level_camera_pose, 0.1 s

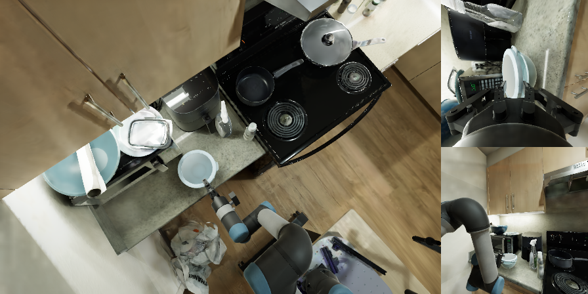R -59 1250 67, -50 47 73, 27 88 -38, 40. Camera 1371, 0 98 19, 100 0 0
R485813267450547573527588462040

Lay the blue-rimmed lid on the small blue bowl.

R488812263451550571529586458040
